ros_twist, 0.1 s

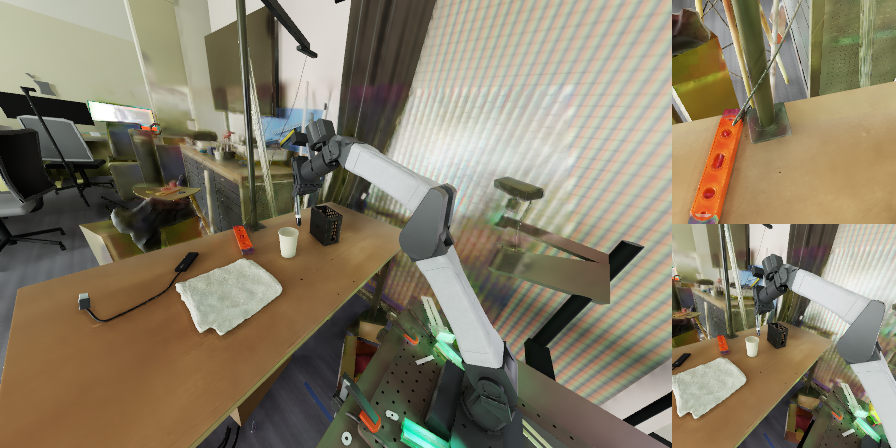R 610 -26 245, 85 -9 -51, -14 -99 -7, 15. Camera 139 353 438, 56 -71 -43, -75 -65 12

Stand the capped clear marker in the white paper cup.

twist: {linear: {x: 0.042, y: -0.008, z: -0.020}, angular: {x: -0.11, y: -0.10, z: 0.12}}
gripper: {position: 0.000}
